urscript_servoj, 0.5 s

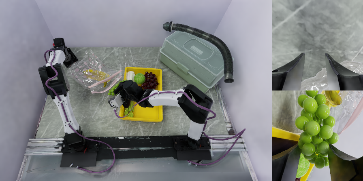R joints 58 104 59 9 7 -84, 311 78 106, 54 62 -58, 40 42 82, 50. L joints 14 133 109 -34 3 -23, 542 419 53, 54 9 -84, 52 -82 25, 40. Camera -206 22 942, 51 -2 -86, -2 -100 1
servoj([1.0057, 1.8077, 1.0281, 0.1531, 0.1172, -1.4608]) # right
rq_move(112) # right
servoj([0.2501, 2.3132, 1.9090, -0.5888, 0.0438, -0.4052]) # left
rq_move(140) # left

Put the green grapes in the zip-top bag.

servoj([1.0251, 1.8485, 1.0337, 0.2748, 0.0843, -1.5192]) # right
rq_move(230) # right
rq_move(139) # left
